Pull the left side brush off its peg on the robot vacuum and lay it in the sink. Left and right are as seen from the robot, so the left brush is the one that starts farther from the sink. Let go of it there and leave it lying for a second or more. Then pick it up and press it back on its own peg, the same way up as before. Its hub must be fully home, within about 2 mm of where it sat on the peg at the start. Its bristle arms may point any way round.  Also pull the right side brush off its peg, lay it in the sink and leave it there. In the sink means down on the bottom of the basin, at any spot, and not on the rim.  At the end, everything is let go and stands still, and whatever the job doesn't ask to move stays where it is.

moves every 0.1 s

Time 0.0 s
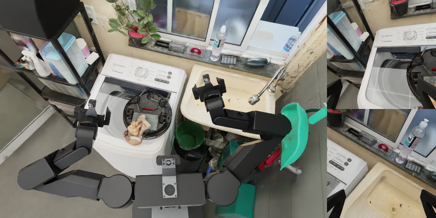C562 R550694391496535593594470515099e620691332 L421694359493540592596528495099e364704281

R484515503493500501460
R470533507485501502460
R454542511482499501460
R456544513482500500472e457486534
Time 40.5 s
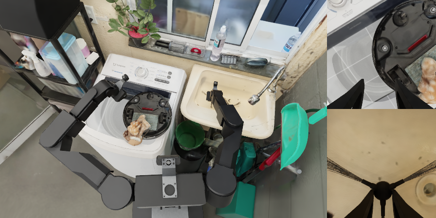C562 R587815440505592538599501484024e590734354 L443733399530588536568506427040e380695320

R501497500
R503498500
R503498500
R502499500
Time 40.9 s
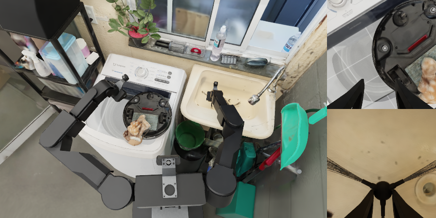C562 R587815440505592538599501485024e591733354 L443733399530588536568506427040e380695320

hold
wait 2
R500475500
R500451501
R495431505502498501490
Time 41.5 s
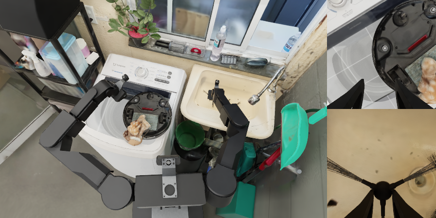C562 R589805439506593535599500483024e596728352 L443733399530588536568506427040e380695320

R490429506503498501490
R474440499502494501490
R467447494502491500490
R459451491502487500490
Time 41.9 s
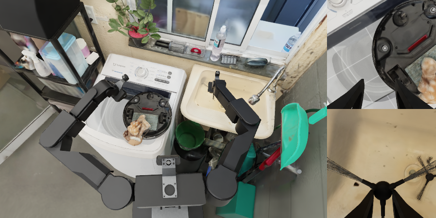C562 R581782437504593537599500489024e603716349 L443733399530588536568506427040e380695320

R455453489503484499490 Le500493498
R450459486503483499490 Le501493498
R448463484502484499490
R447466483502484499490
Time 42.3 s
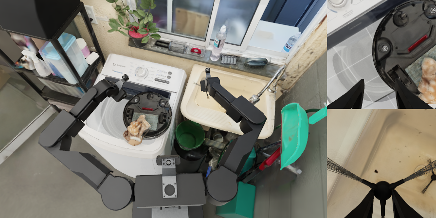C562 R564767431498592540600498509024e605707348 L443733399530588536568507427040e380694320

R446466484502484499490
R443469483502484499490
R441472483503484499490e487491508
R433477482502483499490e481493512
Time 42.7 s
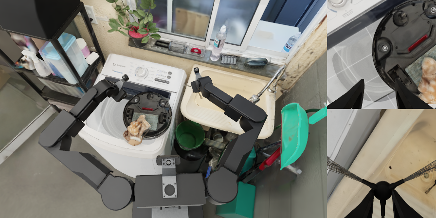C562 R550757424494591541597495525024e604702348 L443733399530588536568507427040e380694320

R430479481502484500490
R432479482503485500490
R433480482503485500490
R434488481502486500490
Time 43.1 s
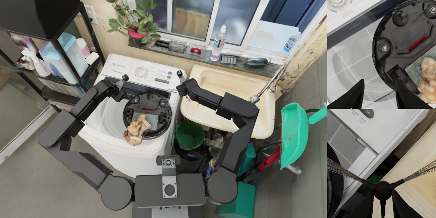C562 R527752416488591540590493543024e595700353 L443733399530588536568506427040e380694320

R433491481502486500490 Le501494499
R433493480502486500490 Le501493498
R434494481502486500490
R435497481502486499490
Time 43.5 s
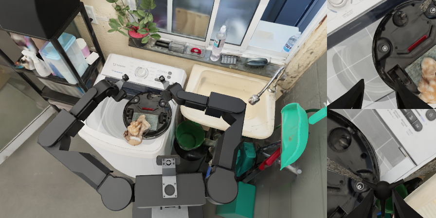C562 R501751407481590539580491559024e580699359 L443733399530588536568507427040e380692319

R436500482502486499490
R443516489502491500490
R452533496501497500490
R476537501
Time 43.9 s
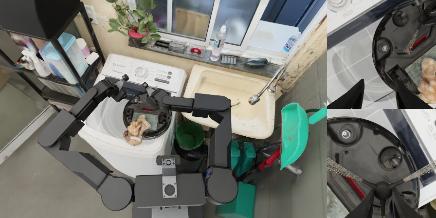C562 R482754402476588540573489568024e566701363 L443733399530588536568507427040e380692319

R493532502497501499490
R501514505
R502508506
R502507504
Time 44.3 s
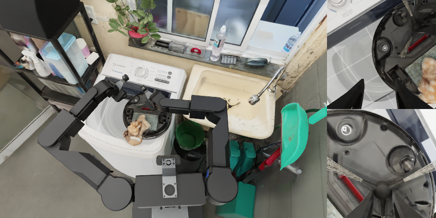C562 R479761401477589539572489568024e562705363 L443734399530588536568506427040e381692319

R502507503
R502506503499502500518
R501505503499502500518
R501505503499501500516
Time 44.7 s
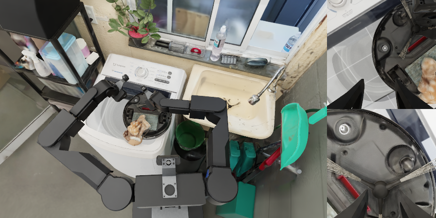C562 R479762402477589538573489568039e562706363 L443733399530588536568506427040e381692319

R500504502
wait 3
R499500499
R500499499
R500496499
R499492498
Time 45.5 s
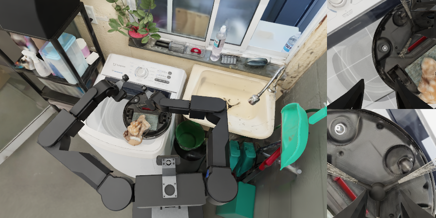C562 R480763402478590538573490567040e562706363 L443733399530588536568506427040e381692319

R498485498
R497479497
R496470497
R495463498
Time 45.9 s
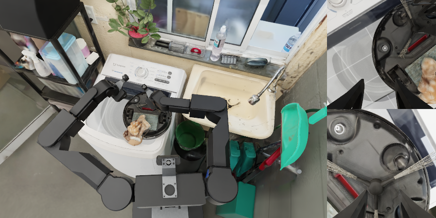C562 R481759402480591537574489566040e564703363 L443733399530588536568506427040e381692319

R512465498503501503500
R531470499503502503500
R547475500502504502500
R549473502502505502500
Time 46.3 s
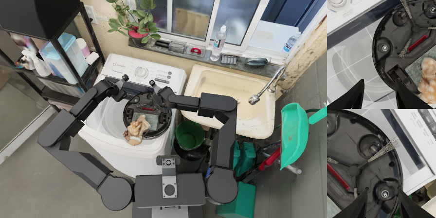C562 R494751404481589540578489562040e575699361 L443733399530588536568506427040e381692320

R541471499502503503500 L518509500500508501500
R540471497502502503500 L536518501500515503500
R543472499502503502500 L548525502499518505500
R544472500503504502500 L550530501498519506500
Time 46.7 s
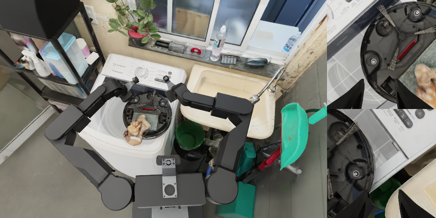C562 R512745405482589542582490557040e590696355 L456738400534589530551509414040e387692328

R537474499503503503500 L545529503499518506500
R531476498502502502500 L543527504499517505500
R521481498 L538525503499514504500
R513482498503500502500 L533523503499512504500
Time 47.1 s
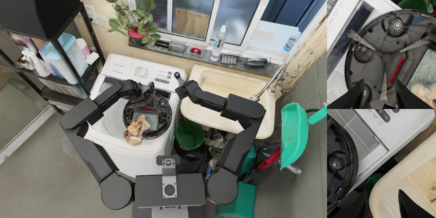C562 R524740407483588544584490553040e600694350 L473746401535591521529511405040e398694339

R504486497 L522518502499509503500
R500488496e503488495 L516514503500506503500
R497489497e500488497 L507509502500502502500
R499489497 L503507501
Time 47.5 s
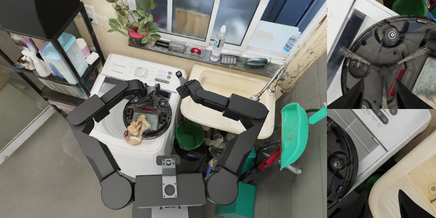C562 R525738407481587545584491553040e601692348 L479749402534592518522511403040e404695344

R499494497 L501505499
R499495497 L500505499
R499495498 L500506499
R500496499 L500504500
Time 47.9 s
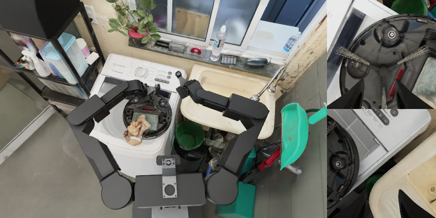C562 R524737406481587545584491554040e601692348 L478750401534592518522511403040e404695344

R501498499 L501502500
hold
hold
hold
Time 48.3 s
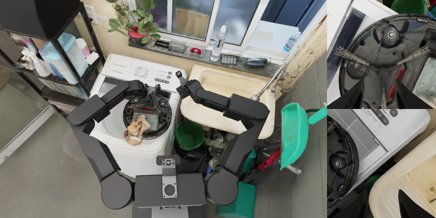C562 R525737406481587545584491554040e601691348 L479751401534592518522511403040e404696344

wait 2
L498510498
L496519495
L497525494
L498524495
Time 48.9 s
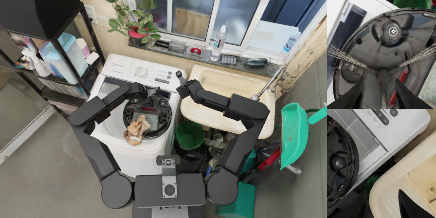C562 R525737406481587545584491554040e601691348 L478757402534592518522511403040e404699344

L499518497
L500514497
L499510498
L499509499
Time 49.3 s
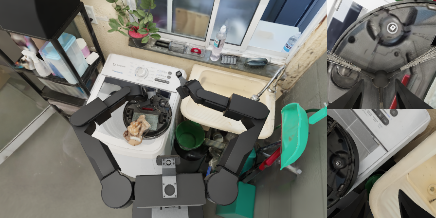C562 R525737406481587545584491554040e601691348 L478762401534592518521511403040e404702345

L499507499
L499506499
L499503500
L499502500
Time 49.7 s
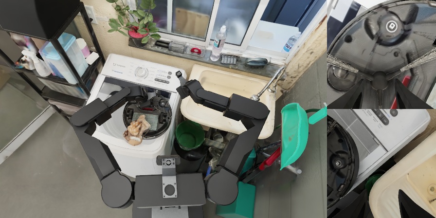C562 R525737406481587545584491554040e601691348 L478764401534592518521511403040e404702345

hold
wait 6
L500500500500500500460
L500500500500500500460
L500500500500500500475
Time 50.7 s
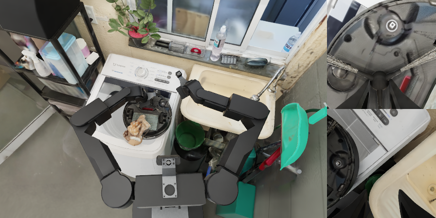C562 R525737406481587545584491554040e601691348 L478764401534592518521511403025e404702345

L500500500500500500477
L500500500500500500477
L500500500500500500477
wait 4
L500494499
L499488499
L490475499
L483464499501499499490
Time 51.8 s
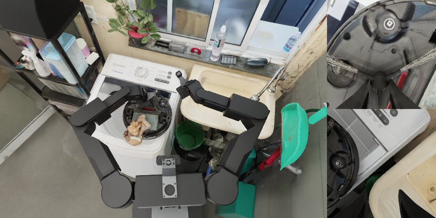C562 R525737406481587545584491554040e601691348 L478763400533593516521509403025e404702345

L465472505502497498490
L454488506501497498490
L449499508500495499490
L448501511500494499490
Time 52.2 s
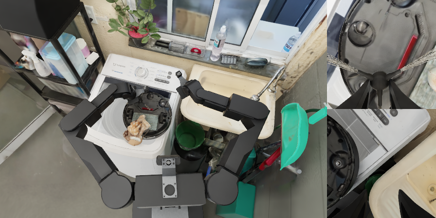C562 R525737406481587545584491554040e601691348 L460756402533592518524510404025e395698337

L454502510500495499490
L459502509500495499490
L470501507501497499490
L478499505
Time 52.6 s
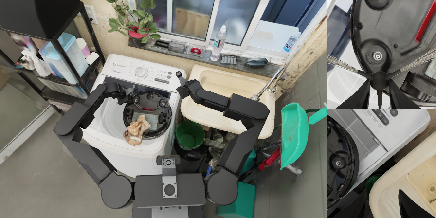C562 R525737406481587545584491554040e601691348 L447758404533592520528511405025e390699333

L488498502
L494498501
L497498501
L497498500
L497498500
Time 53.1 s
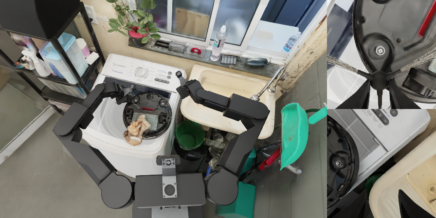C562 R525737406481587545584491554040e601691348 L445758405533592520528511405025e390699333

L498498500
L498498500
hold
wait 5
L520503504
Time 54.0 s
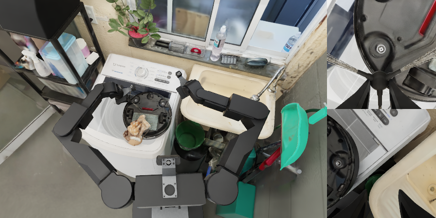C562 R525737406481587545584491554040e601691348 L444758405533592521530511405025e390699333

L540507507
L538507503499503500490
L524504498499504500490
L504504498
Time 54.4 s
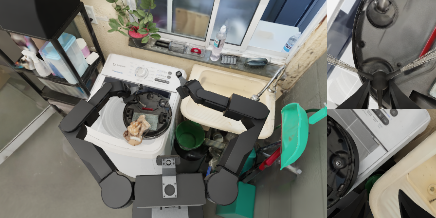C562 R525737406481587545584491554040e601691348 L454760408533592521529511405025e395700338

L501507498
L502509498
L503509499
L503508499
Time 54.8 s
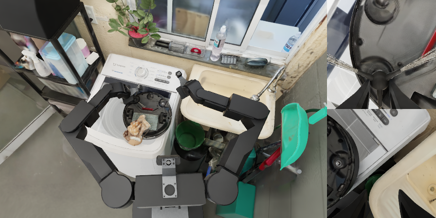C562 R525737406481587545584491554040e601691348 L453762407533592521529511405025e394701338

L504508499
L503508499
L502510499
L501511498
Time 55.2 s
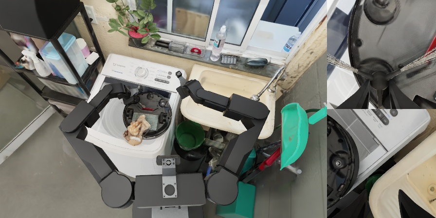C562 R525737406481587545584491554040e601691348 L454763408534592521529511405025e394702338

L501512497
L501512496
L502512495
L502509495
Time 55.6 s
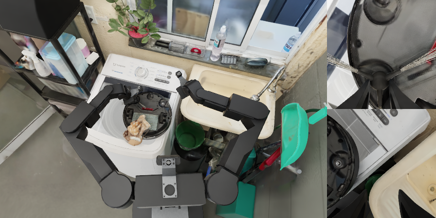C562 R525737406481587545584491554040e601691348 L454764408534591522529512405025e394703338

L502509495
L502509495
L502509495
L502509495
L502509496
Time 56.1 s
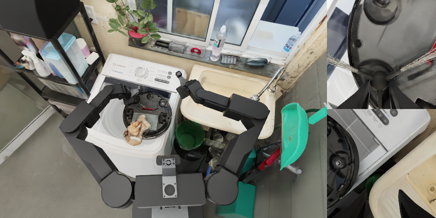C562 R525737406481587545584491554040e601691348 L454764408534591522530512405025e394703338

L502509495
L501509496
L502509495
L501509495
L502509495
L502509496
L502509496
L501508496
L500506497
L500509496
L500512496
L500514495
L500514494
L500514495498501502490
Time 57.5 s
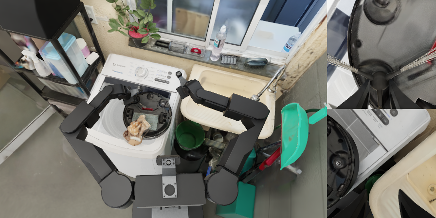C562 R525737406481587545584491554040e601691348 L454764408535591523529512405025e394703337

L500514494497501502490
L500514495497501502490
L500514494497501502490
L499514495497500502490
L499514495497500502490
L499514494497500502490
L499514494497500502490
L500514494497501502490
L500514495497501502490
L499514495497500502490
L499514495497500502490
L499514494497501502490
L500507497497501502490
L500501500497500502490
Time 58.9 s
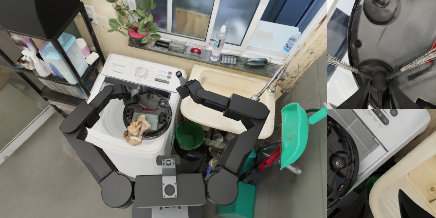C562 R525737406481587545584491554040e601691348 L454764408535591523529513405025e394703337

L499502501498500501518
L499502501499500501518
L499502500499500501516
hold
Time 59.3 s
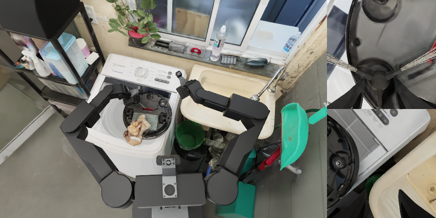C562 R525737406481587545584491554040e601691348 L453765408534592521529511405040e395703338

hold
hold
hold
hold
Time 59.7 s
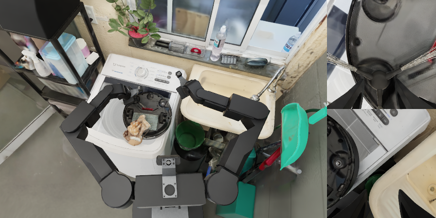C562 R525737406481587545584491554040e601691348 L453765408534592521529511405041e395703338

hold
L501493500
L500485499
L500472497
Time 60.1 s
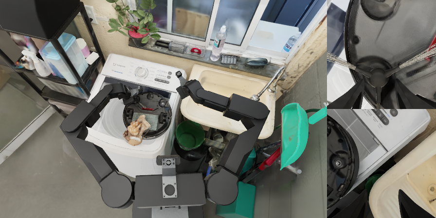C562 R525737406481587545584491554040e601691348 L453763407532593519529509405041e395702338

L501459497
L501460497
L501467495
L501481495
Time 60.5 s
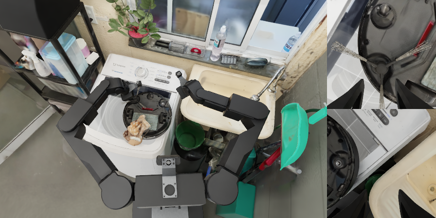C562 R525737406481587545584491554040e601691348 L453751407532593520530510405041e394696337

L502490496
L502496495
L502496496
L501496496
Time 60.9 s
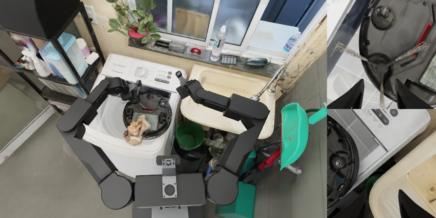C562 R525737406481587545584491554040e601691348 L453751407532593520529510405041e394696336

L501496496
L501497497
L501497499
L501498500
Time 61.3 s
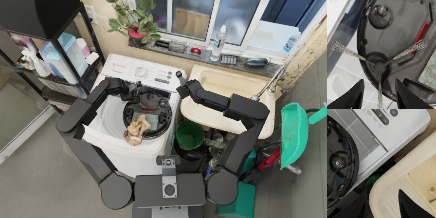C562 R525737406481587545584491554040e601691348 L453751406533593519529510405041e394696336

L501497500
L501498500
hold
hold
hold
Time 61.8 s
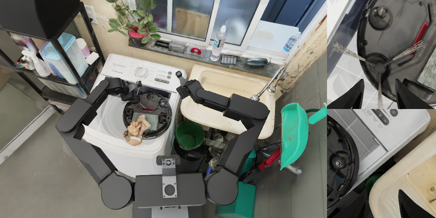C562 R525737406481587545584491554040e601691348 L453750406533592520528510405041e394696336

hold
hold
hold
hold
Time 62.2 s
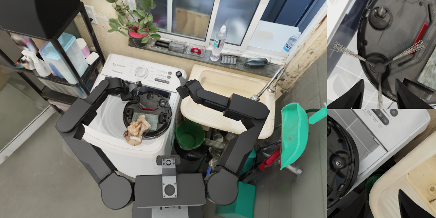C562 R525737406481587545584491554040e601691348 L453750406533592520528510405041e394696336

hold
hold
hold
hold
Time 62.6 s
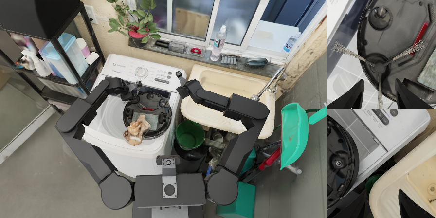C562 R525737406481587545584491554040e601691348 L453750406533592520528510405041e394696336

hold
hold
hold
hold
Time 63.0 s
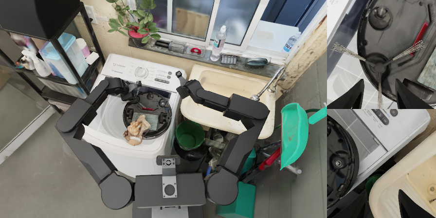C562 R525737406481587545584491554040e601691348 L453750406533592520528510405041e394695336

done
